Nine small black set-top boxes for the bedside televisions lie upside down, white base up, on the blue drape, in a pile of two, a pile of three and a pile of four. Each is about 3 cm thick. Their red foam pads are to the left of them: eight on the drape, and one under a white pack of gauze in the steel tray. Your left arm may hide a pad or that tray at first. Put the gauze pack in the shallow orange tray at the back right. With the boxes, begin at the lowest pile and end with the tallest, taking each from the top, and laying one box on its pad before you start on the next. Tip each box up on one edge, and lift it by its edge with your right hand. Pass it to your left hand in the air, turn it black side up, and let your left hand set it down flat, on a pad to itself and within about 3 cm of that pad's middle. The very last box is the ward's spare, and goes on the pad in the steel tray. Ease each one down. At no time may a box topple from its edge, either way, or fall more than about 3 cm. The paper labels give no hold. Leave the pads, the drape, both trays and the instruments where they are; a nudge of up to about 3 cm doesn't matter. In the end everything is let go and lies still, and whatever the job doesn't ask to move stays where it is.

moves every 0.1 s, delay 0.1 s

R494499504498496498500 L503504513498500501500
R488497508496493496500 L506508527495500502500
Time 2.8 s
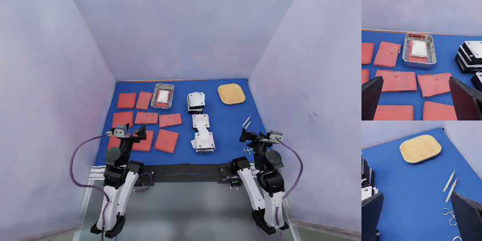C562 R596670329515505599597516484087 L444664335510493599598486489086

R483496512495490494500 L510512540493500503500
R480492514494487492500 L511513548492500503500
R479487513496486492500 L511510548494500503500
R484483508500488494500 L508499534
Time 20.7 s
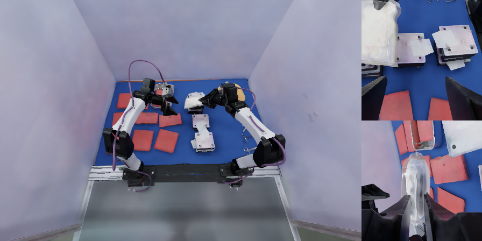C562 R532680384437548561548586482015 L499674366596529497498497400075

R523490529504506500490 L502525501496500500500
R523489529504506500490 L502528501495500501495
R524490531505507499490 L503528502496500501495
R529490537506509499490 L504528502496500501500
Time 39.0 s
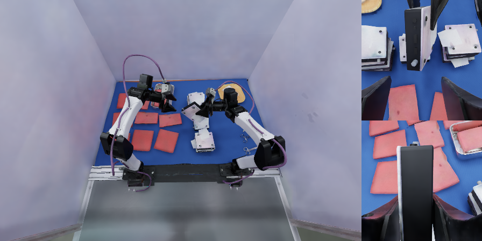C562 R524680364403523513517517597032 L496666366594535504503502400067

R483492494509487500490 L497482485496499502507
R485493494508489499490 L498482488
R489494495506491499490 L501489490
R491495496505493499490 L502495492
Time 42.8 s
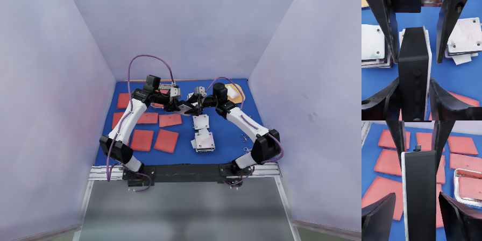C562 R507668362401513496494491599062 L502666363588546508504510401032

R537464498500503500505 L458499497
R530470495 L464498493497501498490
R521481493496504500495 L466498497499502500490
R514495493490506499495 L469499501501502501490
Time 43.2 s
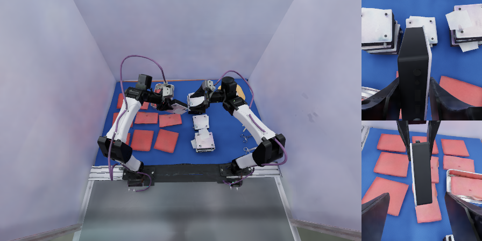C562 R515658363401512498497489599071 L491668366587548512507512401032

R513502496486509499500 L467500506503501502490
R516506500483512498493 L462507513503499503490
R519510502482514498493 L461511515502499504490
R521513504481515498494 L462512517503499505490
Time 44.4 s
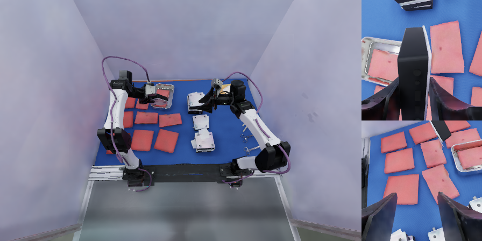C562 R526663364402516514517521596050 L462674383577559526509531405032

R523524506485513499500 L467510517503496505490
R523526505485513499493 L467512518504496506490
R524528504485513499493 L467511519505496506490
R528532505484514498495 L462511524507496507490
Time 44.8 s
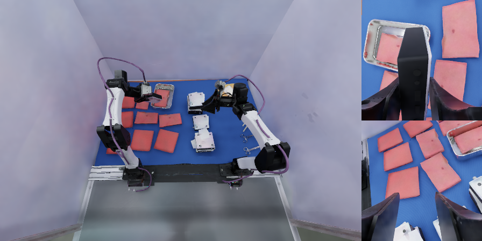C562 R532669366404519520526534591044 L453677389571562532510537407032

R523526504487513498500 L467509520505496505490
R523527504487513498493 L465510521505496506490
R524531504485513499493 L465510521506496506490
R529537505483514498495 L461510525507495507490
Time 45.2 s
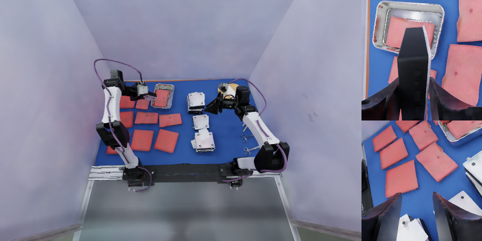C562 R538676367406522526533543584038 L444681395566565538510543410032

R524531504486512498500 L466508520506496506490
R522533504485512498493 L465510522506495506490
R522538504484512498493 L465510523507496507490
R527546506481514498495 L460510526508495507490
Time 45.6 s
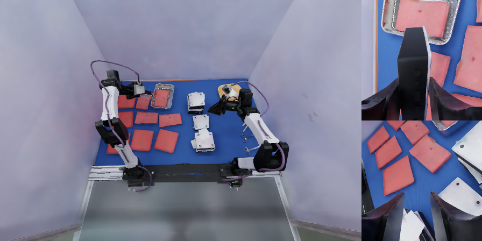C562 R545682369409525532540550576031 L435684402560566544510549413032

R523541505483513498500 L465509521506495506490
R521540504482513498493 L464510522506495506490
R520540503483513499493 L463509523507495507490
R524544504481514499495 L460510527509495508490
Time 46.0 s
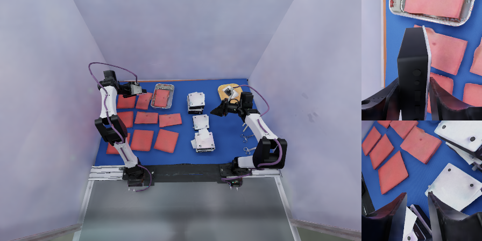C562 R550690371412530536547559566025 L426688409554567551509555417032

R521539503483512498500 L465509522507495506490
R519537504484512498493 L463510522507495506490
R517536503485512498493 L462511523507495506490
R519540502482514498495 L458512527509495508490
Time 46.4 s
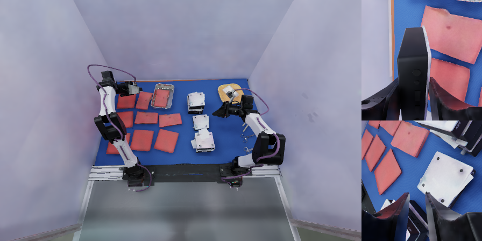C562 R555699372415535539552567553019 L417692415548567557508561421032

R517536501485513498500 L464510522507495506490
R515534502485513498494 L463511522507495507490
R514532502485513498494 L462510523508495507490
R515535504484514498495 L459511527510495508490
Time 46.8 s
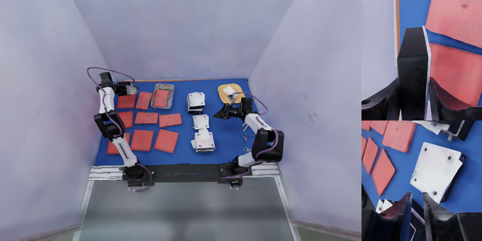C562 R558706373418541541556573540013 L408698422541567562506566425032

R514532503486513498500 L463510521508495506490
R511533502484514497500 L464515519507495506490
R508532501483515497500 L467516518507496506490
R507531501484515497500 L472514516507496505490
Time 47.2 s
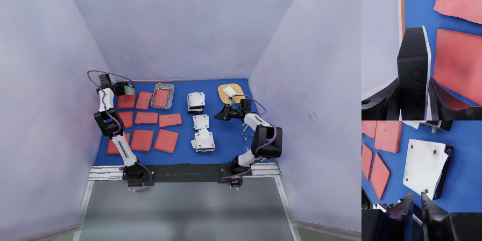C562 R560713374422547542560576525010 L400703428535565567505571429032

R505528499486513497490 L478519511504497503490
R504522499489511498490 L483521506501497502490
R502517499491509498495 L488523501
R502516499492508498500 L490526498497498499490
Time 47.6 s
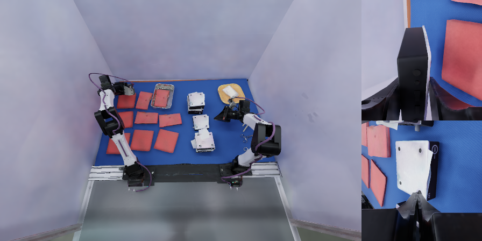C562 R561718374427553543562578511000 L396706433531563571502575434032

R502515498493507498500 L491524497497498499490
R502514497495506498500 L492521497497498499490
R503513497496505498500 L492519497497498499490
R503512497497504498500 L493519496497498499490
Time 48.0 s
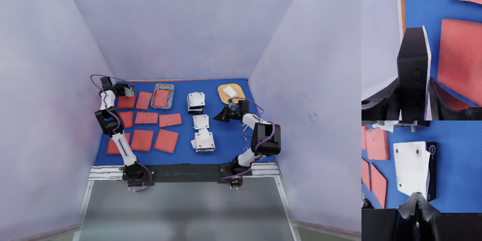C562 R561719375428554544563578506000 L395711433531563571502574433032

R503511497497504498500 L493521496496498498490
R503511497497504498500 L494521496496499498490
R503509497497503498500 L494519495496499498490
R502505499 L494514495497499499490
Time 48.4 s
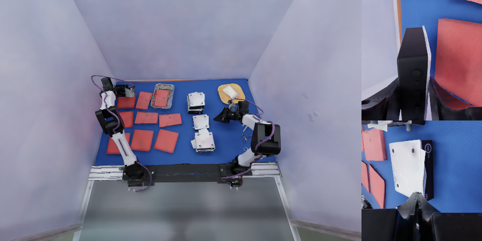C562 R561721374430556544563577503000 L395714434531564570502573432032

R501502501 L494509495
L494507495
L494507495
L494507495
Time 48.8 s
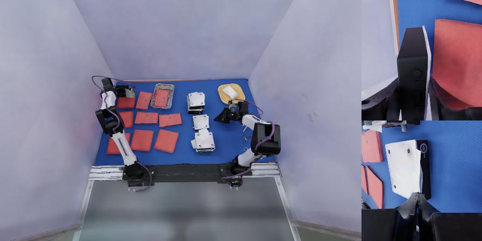C562 R562722374431557545564576501000 L395715434531565570502573431032

L494507495
L495507495
L497506496
L499504498
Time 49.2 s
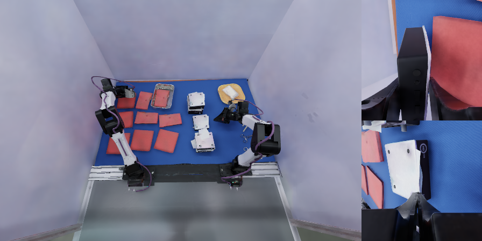C562 R562722374431557545564576501000 L394716433530565569503572431032

L501502500
L502501500
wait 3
L504505492495500499490
L506509483491500499490
L506510480489500499514
L505508481490500500500
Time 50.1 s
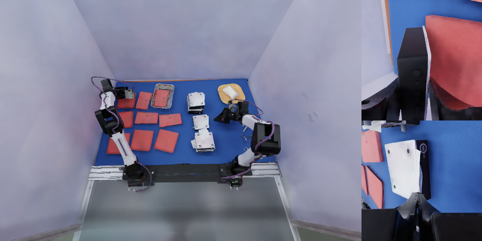C562 R561722374431557545564576501000 L394718431531568567504569428032

L504507481491500500517
L503508480491500500506
L503511476489500500516
L503513473487500500513
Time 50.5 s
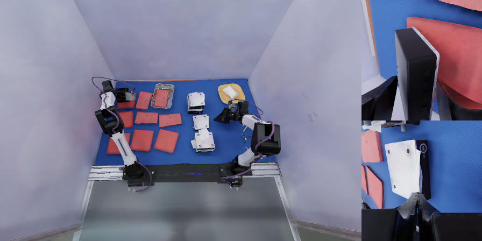C562 R561722374431557545564576501000 L395722426532573560505562422051

L502512473486500500520
L501512474485500500511
L499509478487500500514
L498506482488500501507
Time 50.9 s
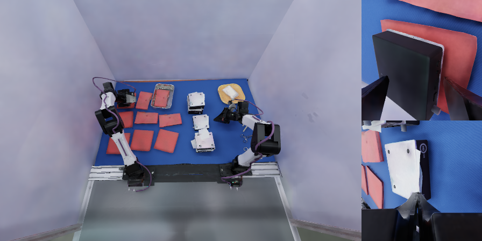C562 R561722374431557545564576501000 L396727420532580551505552415072

L498490486495500501505
L499476487500500501500
L500461486506500501500
L500446484510500501500
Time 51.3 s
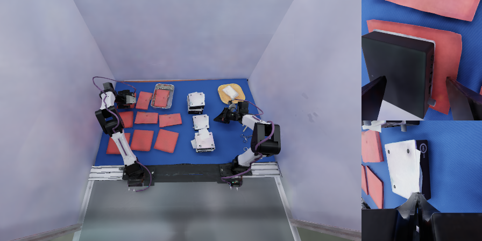C562 R561722374431557545564576501000 L396728417532583546504547412078

L500445490511500501500
L510445495507502495500
L523455496500504488500
L539470489495505484495
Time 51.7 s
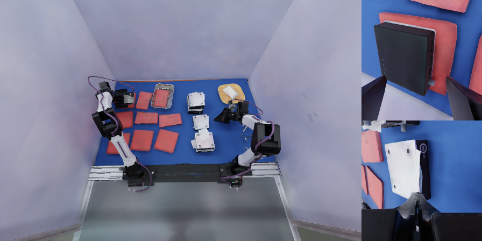C562 R561722374431557545564576501000 L395718413532581550505551414078

L550479484492505483495
L558495476489505482500
L554495478490504485500
L556491479492503486500
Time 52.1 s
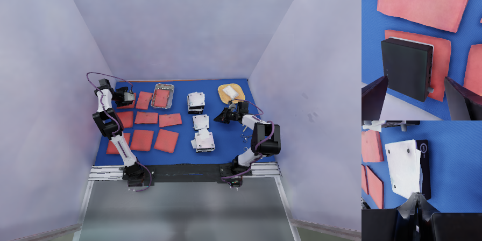C562 R561722374431557544564577501000 L404715411542579544507546411074

L554483480495502487500
L556479479496502487500
L548476484498501489500
L549478486499501490500
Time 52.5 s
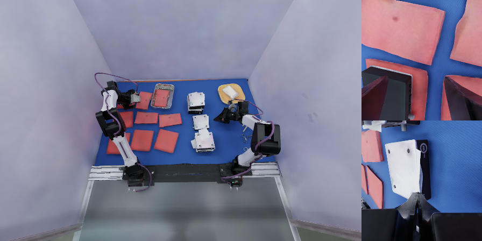C562 R561722374431557544564577501000 L417717405550579536509537407074

L550481485499501490500
L554484483498501489500
L546482487499501490500
L547481489500501490494
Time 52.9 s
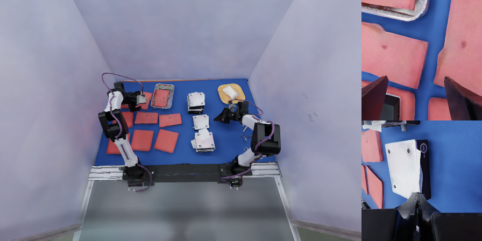C562 R561722374431557544564577501000 L429718401555577531509532406074

L547483488500500490494
L552485484499500489500
L546484487499501490500
L547483489500501490500
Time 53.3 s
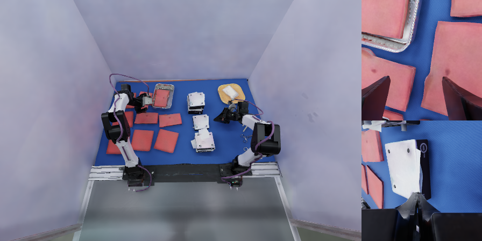C562 R561722374431557544564577501000 L441719397560575528510528404068

L546484490500500490500
L551487485498500489500
L546485487499501490500
R500499501499499500500 L547484489499501490500
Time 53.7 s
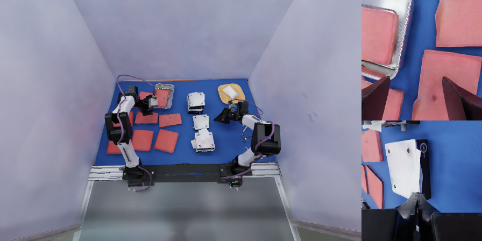C562 R561722374431557544564577501000 L453720393564573525510524403068

R499499502499497500500 L546485488499500490500
R498499503498495500500 L550487486499500489500
R498496506499496500500 L545486487499501490500
R497497507499494500500 L546485488499501489495
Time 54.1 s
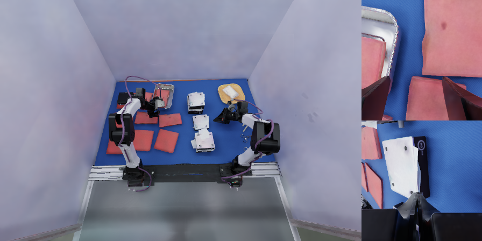C562 R561723374430559541564577500000 L465722390567570522511520403068

R496499506498492500500 L545485490499500489495
R495501507497491500500 L550488486498501489500
R496501505497492499500 L545487487499501490500
R495507503498492500500 L546486488499501489500
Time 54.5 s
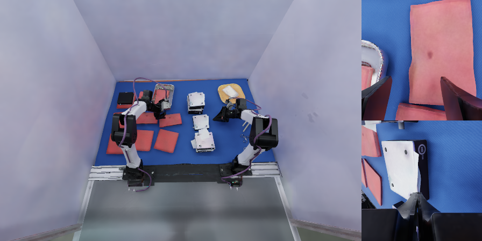C562 R560724376428560534564577502000 L476724386571568519511516402064

R494512502498493500500 L545486489499501488500
R493518503498492500500 L550487487498501487500
R494515503498494500500 L544486488499502489500
R495510505500496500500 L546488488498502488500
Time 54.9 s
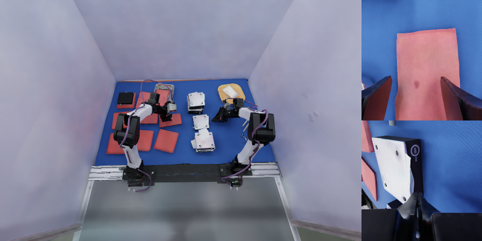C562 R558730375426562526564576503000 L488726383575564516511512401064

R497505505502498500500 L546491489497502488500
R497505506503498500500 L550495487496502487500
R498504507503499500500 L544497487496502488500
R499503507503499500500 L542503488494502488494
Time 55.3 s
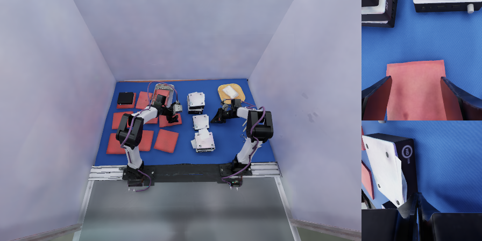C562 R557733375425562523565576503000 L500725380580558515511510401064

R500499507504500500500 L537505490493502488494
R500497508504500500500 L536504492494502488500
R500497507504500500500 L534503489494503489500
R500497507504500500500 L530500489495503490500
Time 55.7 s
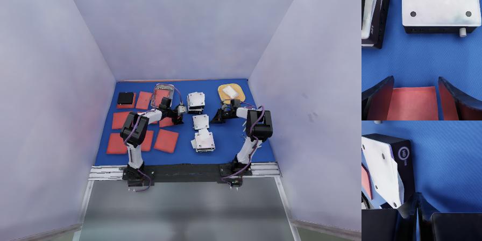C562 R557734375425562522565576504000 L509729378584553512511504401058

R500497506503500500500 L526497491496503491500
R500497505 L520496493497503492500
R500498503 L517498493497503493500
R500498503 L516499492496504493500
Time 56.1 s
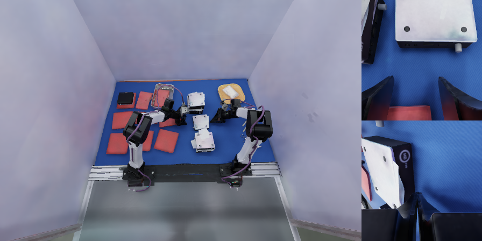C562 R557734376425562524565576505000 L514730377587548510511501401058

R500498502 L516501492496504493500
R500498502 L517502491496504492500
L517500491496504492500
L515497492497504493500
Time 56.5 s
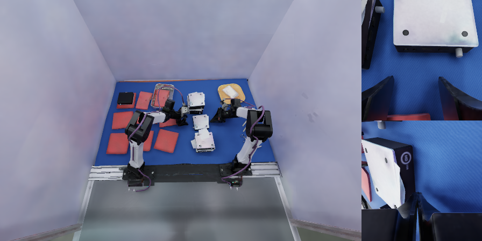C562 R557734377425562524565576506000 L516732377589545509511498401058

L512495492498504494500
L510494493498503496500
L509494493499503496500
L508496492498503497500
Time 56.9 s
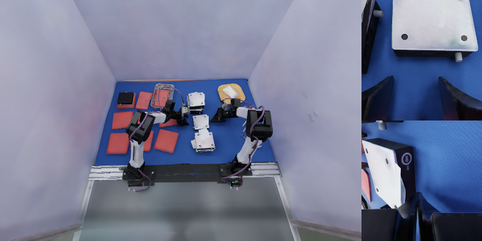C562 R557734377425562524565576506000 L517733377590543508510496401058

L508496492499503497500
L507497492499503498500
L505498494499502498500
L502499498
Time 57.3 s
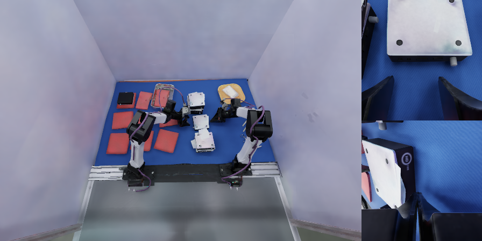C562 R557734377425562524565576506000 L519732375591541505508495400058

hold
hold
L498501501
L498501501
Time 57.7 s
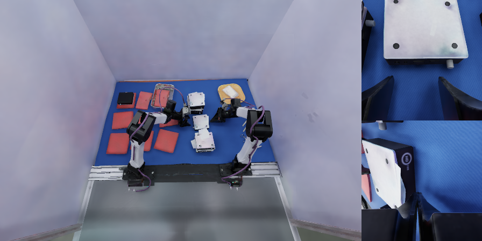C562 R557734377425562524565576506000 L520731375592540504507495400058

L498501501
L498500501
L499500501
R494500498 L505501501501498502500
R489500498499499500500 L511501502502497503500
R486500498 L513501503503496503500
R487500499499499500500 L513500504504496503500
R490501501 L510500506504495503500
R492501502 L506500508503495502500
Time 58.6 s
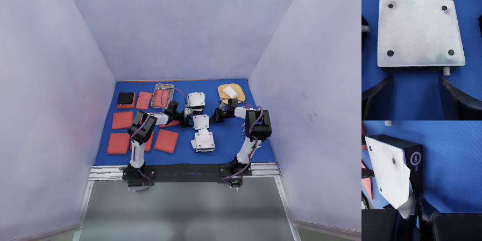C562 R553733375424562521564576507000 L523732373591541505507495400058

R492501503 L505500509503495502500
R491502502500502499500 L504500507503495502500
R491502502 L504500506503496502500
R492502502 L504500505503497502500
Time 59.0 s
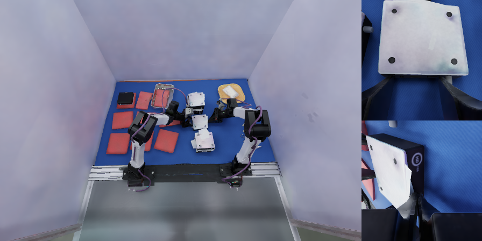C562 R551733376424562521564577507000 L524732374591542508510496401058

R493502502 L504499504503498501500
R493502502 L504499504503498501500
R493502501 L504499504503498501500
R493502501 L504499504503498501500
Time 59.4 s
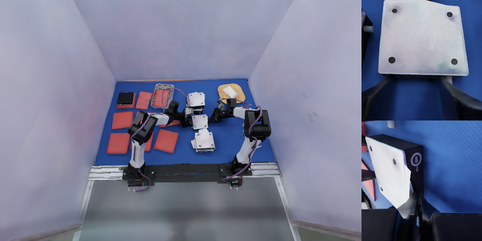C562 R551733376424562521564577505000 L523732375590542508511496401058

R493502502 L504499504503498501500
R493502501 L504499504503498501500
R493502501 L504499504503498501500
R490494501501500500500 L503499504503498501500
R487486500502500501500 L503499504503499501500
R486479499502500502514 L501499504503499501500
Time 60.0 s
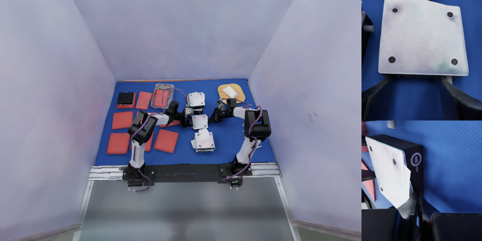C562 R551733376424562521564577505000 L523732375590542508511495401058

R484472498502500503507 L500499504
R484470497501500505515 L498500504502500501500
R481469494500499507508 L497500503
R482475492499498508523 L496501502
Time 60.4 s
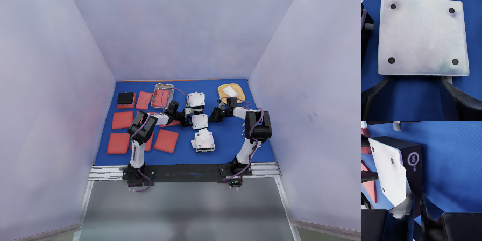C562 R551731376426563523566575505010 L523732375590543509512495401058

R481479491499498510516 L496501502502502501500
R479483490498497512522 L496501501502502501500
R477486490498497515512 L496500502503502501500
R474487490498497518509 L496500502502502500500
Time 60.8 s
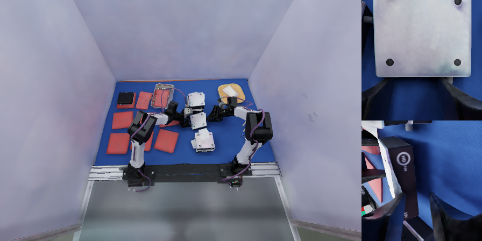C562 R550727377424560524563578505035 L521734375589544508512494401058

R472489490497497521500 L496499502503503500500
R472488490497497523500 L497499501503503500500
R473487491496497524500 L497498501503503500500
R474488492496497525500 L498498500502503499500
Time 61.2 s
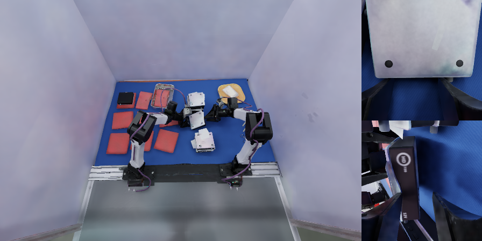C562 R545723376415546524548587505039 L520735375589545509512495401058

R477490493495497524500 L498498499501503499500
R484493494496497518515 L498498499
R491495495497498512515 L498497499
R496496496498499507511 L498497499
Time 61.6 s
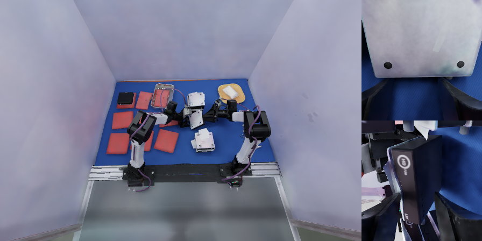C562 R541720376406527521528596502049 L519735375589546508511497401058

R499493498499499506520 L498497499
R500493498499499506520 L498497499
R499493497499499505514 L498497499
R499495498499499504500 L499498498
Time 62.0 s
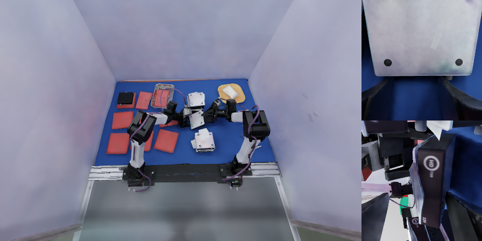C562 R539717375404522519523597502073 L519735375589545508511497401058

R500498498499500503500 L499498498
L499498499
R501502499
R501503498 L499498501
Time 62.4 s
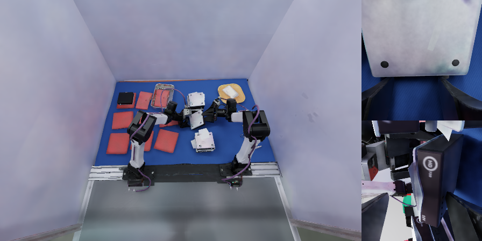C562 R539715375404519518520598502074 L520735374589545506508496400058

R501504498 L499498502
R501505498 L499498503
R501504499 L499498503
R500503499 L500498503
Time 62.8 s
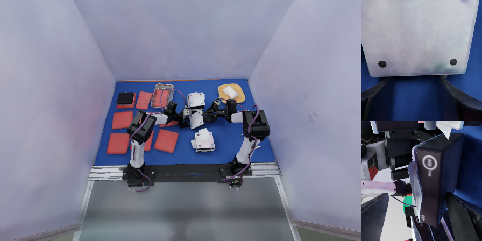C562 R539716375403519518519598502074 L520735374589545505508496400058

L500498503
L500498502
L500498502
L500498502
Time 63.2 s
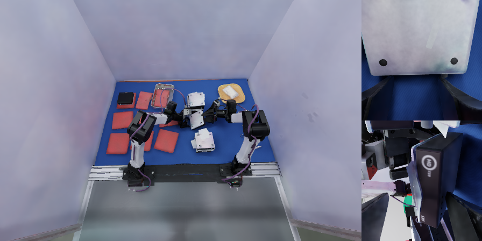C562 R539716375403519518519598501074 L519734374589545505508496400058

L500498502
L500498502
L500498502
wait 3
R498506500500501497500 L503498501
R496513500500501494500 L506496501500499499500
R493522500501503489490 L510495502501498499500
R491530500502503484490 L514495501501497499500
R492532500503503483479 L515494502502497498500
R496532500503503482485 L516492502503498498500
